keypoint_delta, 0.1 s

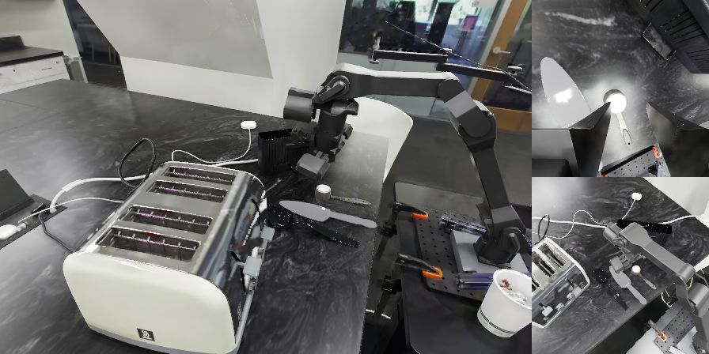R 155 380 622, 4 95 31, 54 -28 79, 41. Camera 468, 2 55 83, 100 -3 0

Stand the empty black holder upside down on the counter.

R528481560459495486508522452
